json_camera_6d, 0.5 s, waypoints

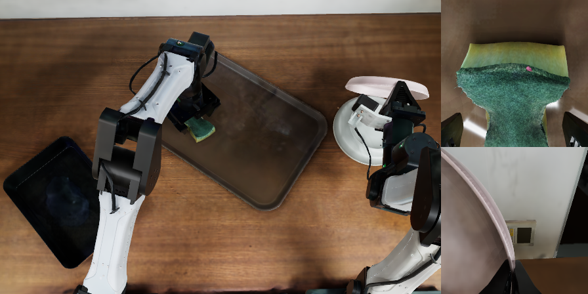R 385 -129 857, 19 -94 30, 0 -30 -95, 4. L -61 -62 979, 6 46 89, 78 -57 25, 74. Camera 921, 1 -36 -93
{"right": {"position": [0.385, -0.129, 0.857], "rotation": [-0.982, -0.178, 0.061, -0.005, -0.303, -0.953], "gripper": 0.004}, "left": {"position": [-0.061, -0.062, 0.979], "rotation": [-0.621, -0.679, 0.392, 0.782, -0.573, 0.246], "gripper": 0.074}}

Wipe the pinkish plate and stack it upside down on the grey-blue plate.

{"right": {"position": [0.379, -0.121, 0.858], "rotation": [-0.982, -0.178, 0.059, -0.002, -0.306, -0.952], "gripper": 0.022}, "left": {"position": [-0.060, -0.090, 0.904], "rotation": [-0.622, -0.683, 0.382, 0.781, -0.577, 0.239], "gripper": 0.075}}
